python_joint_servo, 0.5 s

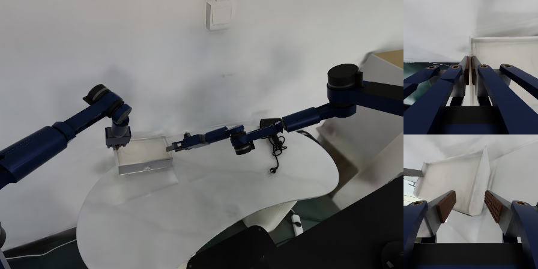R joints -16 85 -60 -146 -15 -71, 596 121 92, 48 68 -56, 24 -72 -66, 50. L joints -2 50 -70 109 -71 133, 654 350 161, 47 25 -84, -1 -96 -29, 3. Camera 18 237 799, 62 -29 -73, -42 -91 0
right.servo_j([-0.280, 1.480, -1.040, -2.556, -0.253, -1.240])
right.gripper.move(0.050)
left.servo_j([-0.027, 0.871, -1.225, 1.910, -1.245, 2.318])
left.gripper.move(0.003)

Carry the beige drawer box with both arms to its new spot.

right.servo_j([-0.292, 1.504, -1.001, -2.557, -0.237, -1.250])
right.gripper.move(0.008)
left.gripper.move(0.000)
